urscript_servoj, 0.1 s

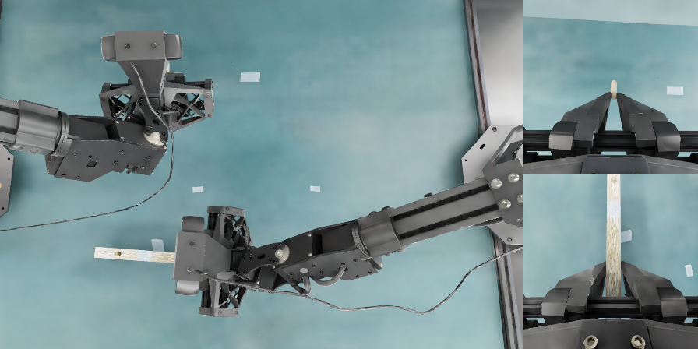R joints 18 30 9 -53 18 68, -121 85 49, 5 68 -73, 100 -7 0, 15. L joints 0 11 28 -125 -67 56, 150 120 110, 76 2 -65, 4 -100 2, 6. Camera -147 12 769, 21 -5 -98, -1 -100 5
servoj([0.3100, 0.5172, 0.1490, -0.9224, 0.3222, 1.1893]) # right
rq_move(197) # right
servoj([0.0004, 0.1932, 0.4972, -2.1828, -1.1644, 0.9691]) # left
rq_move(232) # left

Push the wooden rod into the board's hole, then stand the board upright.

servoj([0.3109, 0.5060, 0.1444, -0.9308, 0.3202, 1.1967]) # right
rq_move(240) # right
rq_move(255) # left
